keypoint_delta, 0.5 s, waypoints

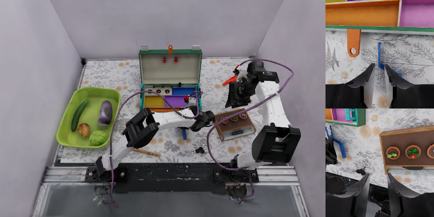R 294 781 486, -29 90 32, 96 29 7, 28. L 64 925 472, -28 70 65, 95 32 7, 17. Camera 972, -2 86 52, 100 3 0

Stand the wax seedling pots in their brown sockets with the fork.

R500500500505502501497499500 L501463500483495498515506501
